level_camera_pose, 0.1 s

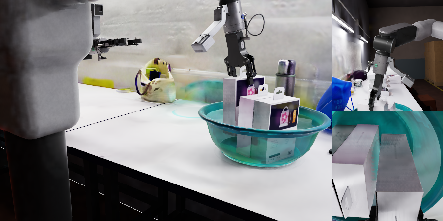R 220 130 881, 26 96 9, -54 6 84, 50. L -121 29 1076, 77 -12 -62, -63 0 -78, 69. Camera 333, 0 25 97, 100 0 0
R555533470526596509446506584050 L470507519577488438437500422069

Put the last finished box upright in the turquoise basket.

R555535470525596509446506584009 L470507519577488438437500422070
